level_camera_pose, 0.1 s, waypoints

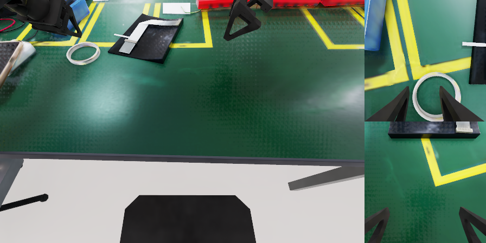R 123 228 411, -42 90 11, 27 0 96, 100. L -309 267 437, 11 89 44, 98 -1 -22, 43. Base. Camera 321, 0 87 50, 100 0 0
R531557353458590511527500596100 L423567359511589544598499478043 B500500500

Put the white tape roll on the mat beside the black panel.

R531557353457590512527500596100 L422569358511589545598499478045
